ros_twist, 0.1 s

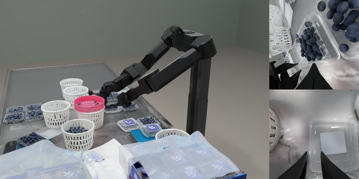R 602 -141 49, 47 -13 -87, -10 -99 9, 25. L 460 -118 58, 48 -60 -64, -45 46 -76, 0. Camera 997 1681 858, -33 -88 -34, -94 35 0

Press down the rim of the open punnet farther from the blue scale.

right_twist: {linear: {x: 0.000, y: 0.000, z: 0.000}, angular: {x: 0.00, y: 0.00, z: 0.00}}
right_gripper: {position: 0.026}
left_twist: {linear: {x: 0.026, y: -0.006, z: 0.004}, angular: {x: -0.02, y: -0.04, z: -0.02}}
left_gripper: {position: 0.000}
